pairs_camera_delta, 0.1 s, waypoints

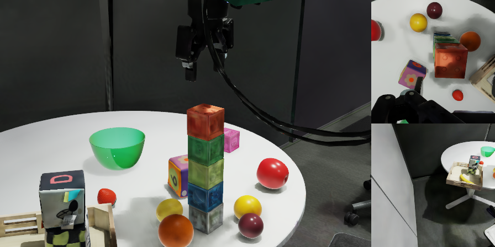R 39 -90 896, -1 93 36, -63 27 -73, 88. Camera 568, 0 -93 -36

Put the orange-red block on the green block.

position x=+2 y=-3 z=-3 rotation rx=-0.4 ry=+0.5 rz=-0.4
